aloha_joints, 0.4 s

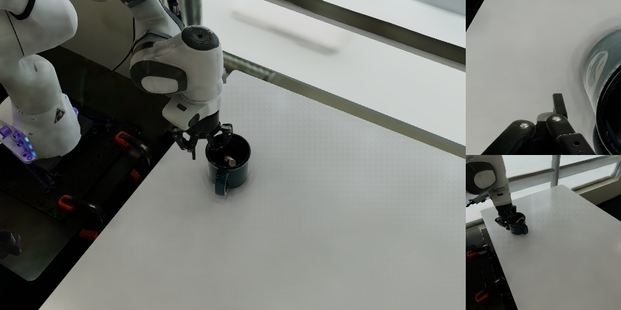R joints -31 4 47 -160 -13 161 83, 356 116 89, -2 -3 -100, 82 57 -3, 37. Camera 831 -568 1214, -29 51 -81, 87 50 0
[-0.540, 0.067, 0.819, -2.799, -0.230, 2.816, 1.451, 0.42]

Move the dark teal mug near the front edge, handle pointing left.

[-0.507, 0.141, 0.753, -2.774, -0.383, 2.860, 1.575, 0.39]
